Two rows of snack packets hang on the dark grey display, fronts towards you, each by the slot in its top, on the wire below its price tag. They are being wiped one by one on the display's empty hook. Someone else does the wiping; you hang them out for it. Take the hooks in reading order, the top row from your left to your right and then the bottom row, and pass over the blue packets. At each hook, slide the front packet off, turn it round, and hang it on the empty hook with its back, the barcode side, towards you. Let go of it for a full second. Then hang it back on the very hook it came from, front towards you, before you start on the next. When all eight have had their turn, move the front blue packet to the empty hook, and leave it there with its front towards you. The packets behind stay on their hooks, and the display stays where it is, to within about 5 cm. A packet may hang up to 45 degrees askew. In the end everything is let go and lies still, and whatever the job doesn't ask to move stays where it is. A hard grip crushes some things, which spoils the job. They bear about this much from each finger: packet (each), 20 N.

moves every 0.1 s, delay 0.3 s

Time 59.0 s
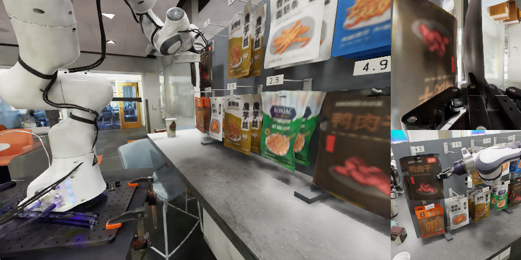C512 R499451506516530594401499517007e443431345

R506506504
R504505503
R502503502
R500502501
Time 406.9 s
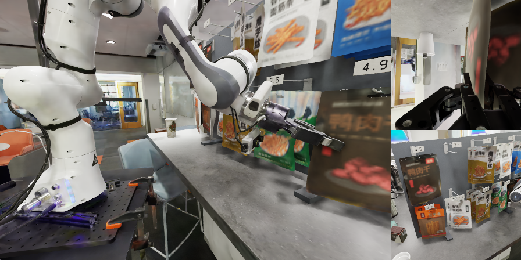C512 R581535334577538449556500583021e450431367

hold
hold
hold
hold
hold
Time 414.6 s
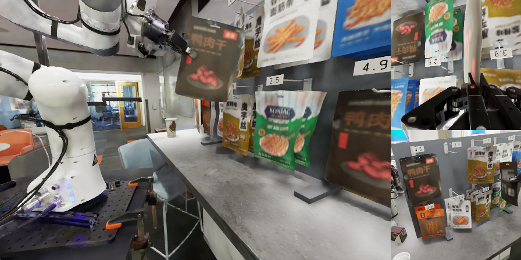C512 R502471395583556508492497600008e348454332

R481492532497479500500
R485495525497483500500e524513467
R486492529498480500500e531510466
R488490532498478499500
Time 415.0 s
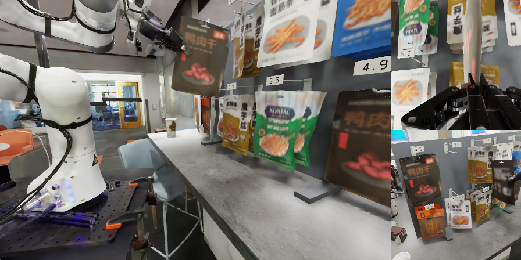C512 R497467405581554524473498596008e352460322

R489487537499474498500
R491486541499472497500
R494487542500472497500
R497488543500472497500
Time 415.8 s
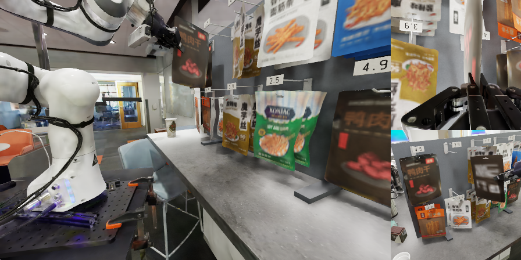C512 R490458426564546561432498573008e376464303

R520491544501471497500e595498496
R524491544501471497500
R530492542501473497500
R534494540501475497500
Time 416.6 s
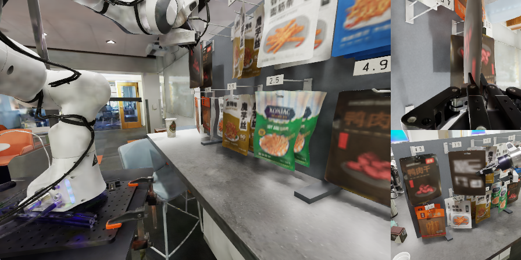C512 R501452449526537589404497529008e424467299

R515500509497494498500
R512501507497495499500
R509501507497496499500
R508502507497496499500
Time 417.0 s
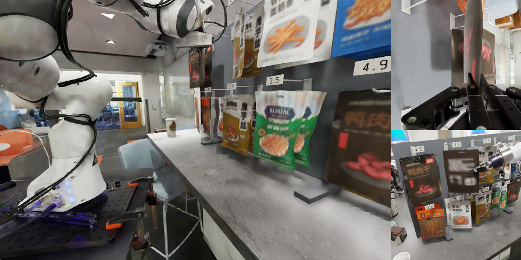C512 R511451455518535592402498520008e439469303

R507502507497497499500
R506502507496497499500
R506502507496497498500
R506503507496497498500
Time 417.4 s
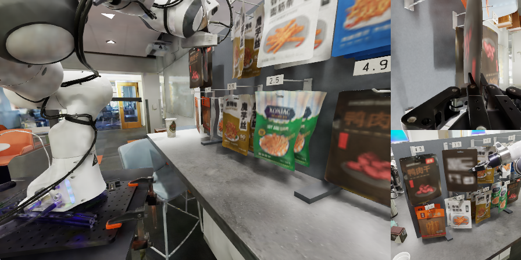C512 R514451456517534592402498519008e442469305

R504503506496497498500
R501504505496498498500
R499503504496498498500
R498503504496498498500
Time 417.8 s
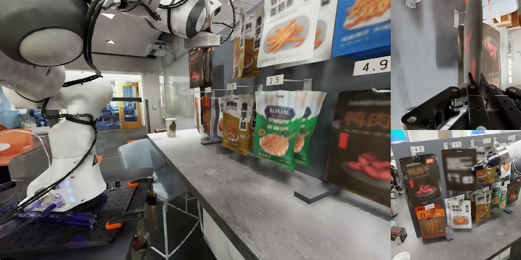C512 R516450457517534593402498519008e444469306

R498503504496498498500
R498503504496498498500
R499503503496498499500
R499501502497499499500
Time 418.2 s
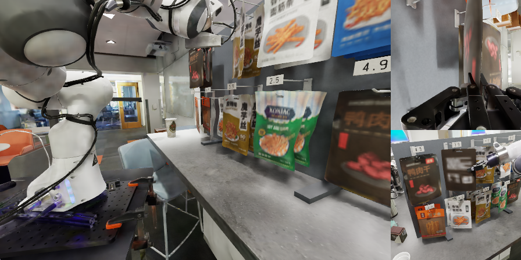C512 R517451457517534593402498518008e445469306

hold
hold
hold
hold
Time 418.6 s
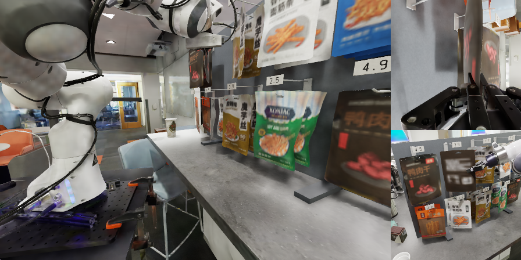C512 R517452458516537592401500517008e445468307

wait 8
R503501500
R506501502
R509501504
R512502506
R514502508
R515502511
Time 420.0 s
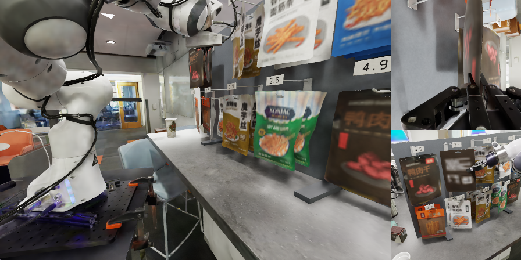C512 R517451458516537591402500517008e445467307

R512501511
R511502511
R511503510
R511504509
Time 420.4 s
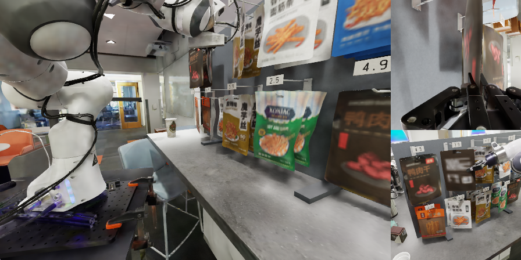C512 R520452458516537592402499518008e446467308

R511506509
R511507509
R510506509
R508504508
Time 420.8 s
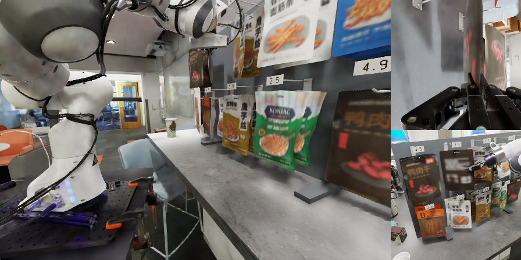C512 R522452459516536592401499517008e448467309

R507502507
R506501507
R505501507
R505502507
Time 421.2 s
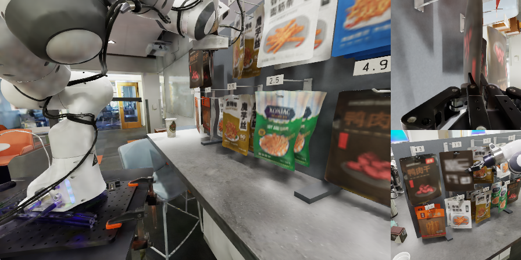C512 R523453460515537592401499517008e449468310

R504502506
R504501505
R503500502
R502500501
hold
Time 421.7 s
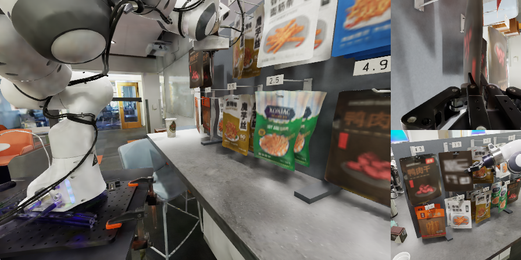C512 R524454461515537592401499516008e450467311

hold
hold
hold
hold
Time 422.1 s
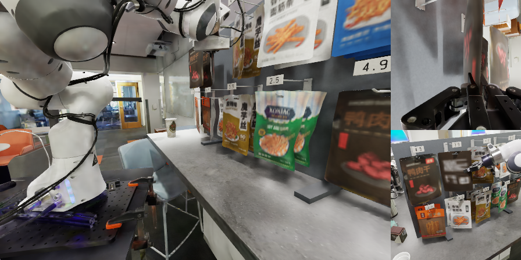C512 R525454462515537591401500517008e450466311

hold
hold
R499500499500500501540
R499500499500500501540
R499500499500500501540
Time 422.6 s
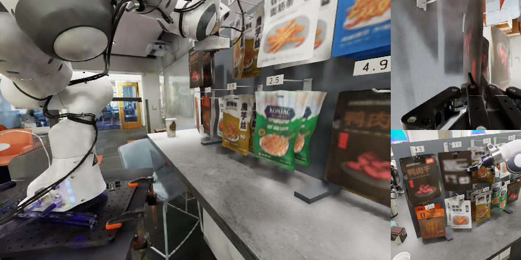C512 R525454462516537591401500517008e450466311

R499500499500500501540
R499500499500500501531
R499500499500500501522
R499500499500500501513
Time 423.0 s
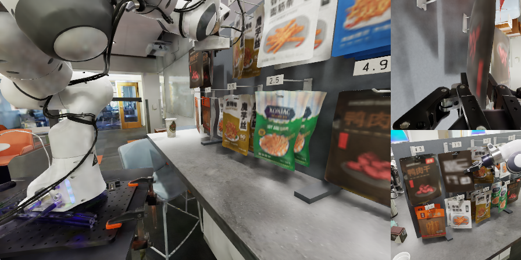C512 R525454462516537591401500517037e450466311

hold
hold
hold
hold
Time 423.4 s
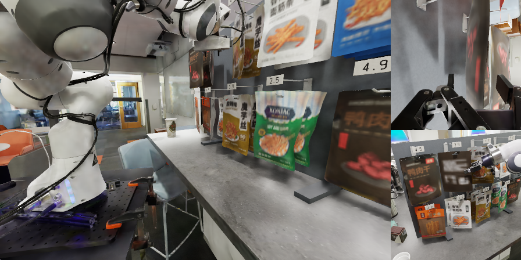C512 R525454462516537591401500517060e450466311

hold
hold
hold
hold
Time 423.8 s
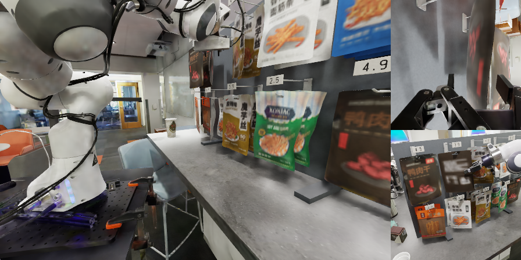C512 R525454462516537591402500517060e450466311

hold
hold
hold
hold
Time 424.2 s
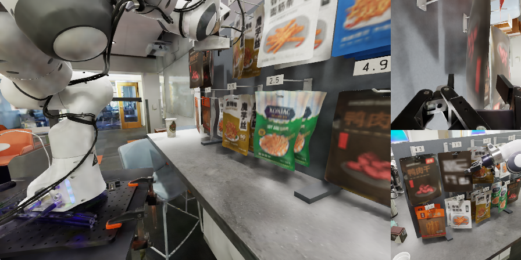C512 R525454462516537591402500517060e450466311

hold
hold
R499500500500500500462
R499500500500500500462
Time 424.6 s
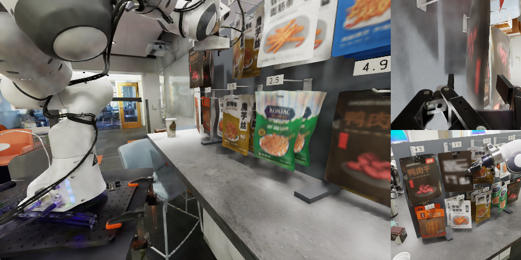C512 R525454462516537591402500517060e450466311

R499500500500500500465
R499500500500500500475
R499500500500500500485
R499500500500500500494
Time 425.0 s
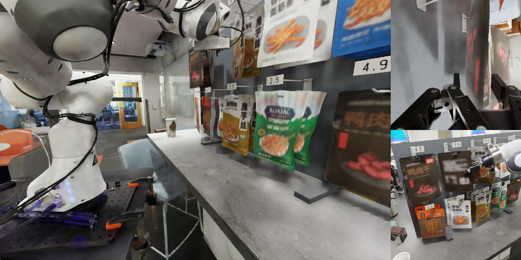C512 R525454462516537591401500517042e450466311

hold
hold
hold
hold
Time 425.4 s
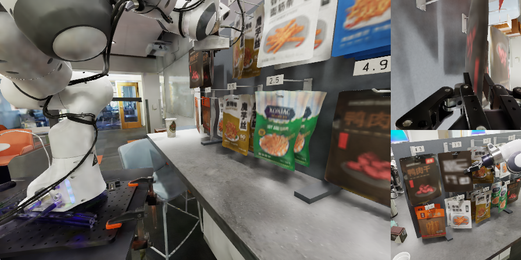C512 R524454462516537591401500517021e450466311

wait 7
R500500500500500500494
R500500500500500500494
hold
hold
hold
hold
hold
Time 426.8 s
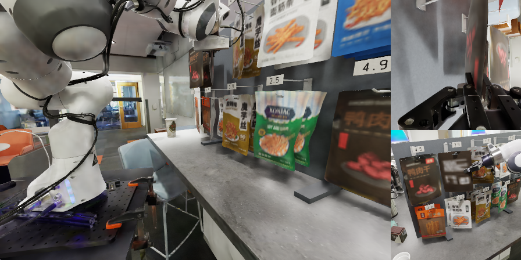C512 R524454462516537591401500517015e450466311

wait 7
R500500500500500500492
R500500500500500500492
R500500500500500500494
hold
hold
hold
hold
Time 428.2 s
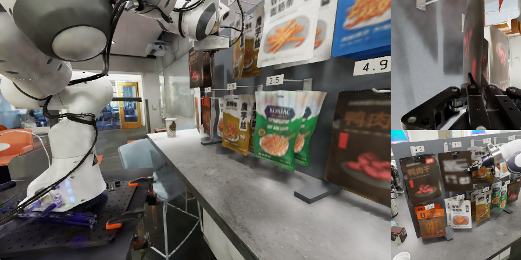C512 R524454462516537591401500517008e450466311

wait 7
R499498498
R497496497
R492494494
R487494493
R481495491
R476496489
R472498487
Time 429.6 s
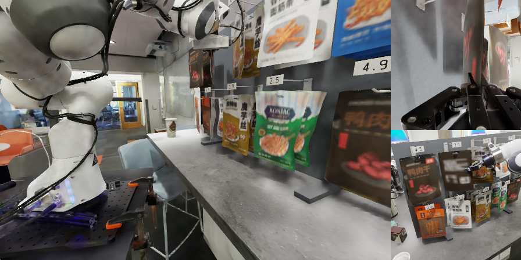C512 R523453461516537591401500517008e449466311

R470499486
R468500484
R466500484
R463500479500505501500
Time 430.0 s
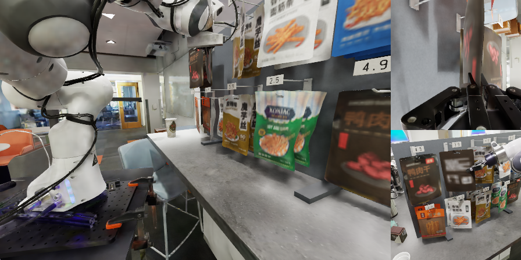C512 R517451458516538591402500517008e444466307

R460501475500510501500
R464502475500511500500
R468505470499517500500
R471507467498521500500e415485489
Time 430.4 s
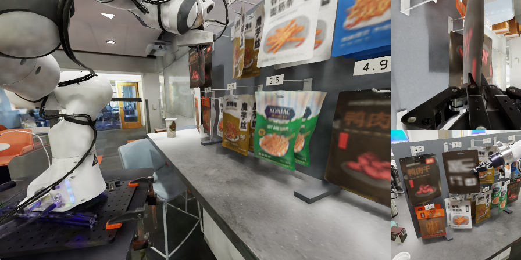C512 R507451454517538591402499519008e436467303

R480505475499518499500e433487494
R485507472498520499500
R489508470497522499500
R492509466497525500500
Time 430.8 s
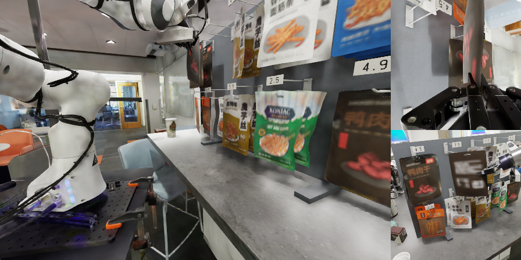C512 R496452444532541585407498536008e414465298

R494509462497527500500
R497511459497528500500
R499511457497528500500
R502512456497528501500
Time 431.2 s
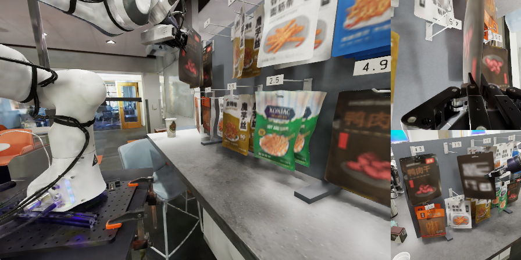C512 R492456435549545575417498555008e392463299

R503512454497528501500
R506512453498528501500
R507512452498528501500
R510513451498527501500
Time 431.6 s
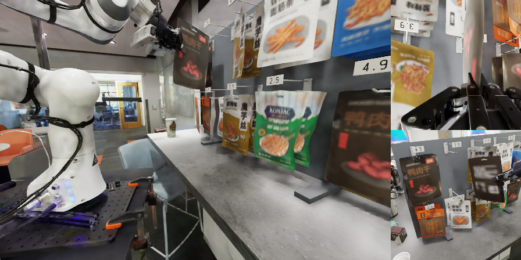C512 R492461423566550556436499576008e371462307

R512513451498527501500
R509507464499520500500
R511507465499519500500
R513508464499520500500e482493525
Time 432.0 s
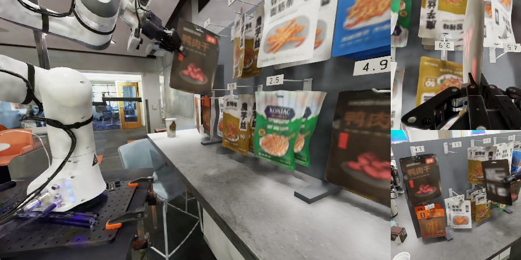C512 R494466411576553538456499590008e357463315

R513506470499517500500
R516508468499518500500
R519511465498519500500
R519510467498517500500
